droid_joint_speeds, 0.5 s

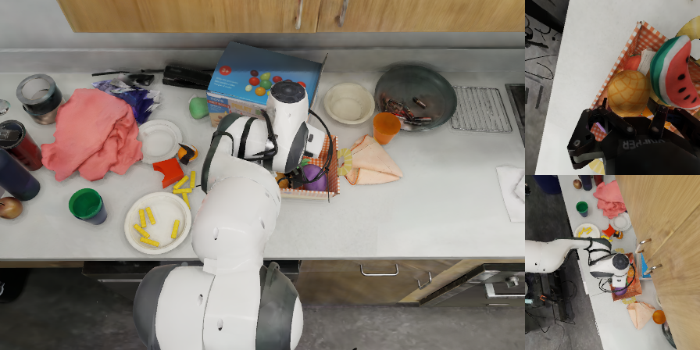R joints 7 34 -17 -94 10 126 48, 676 -91 77, -1 -2 -100, 88 48 -2, 88. Camera 157 -56 1073, 46 2 -89, 4 -100 0

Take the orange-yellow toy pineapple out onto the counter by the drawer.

[-0.01, 0.00, 0.01, -0.01, -0.01, 0.01, 0.01, 0.00]
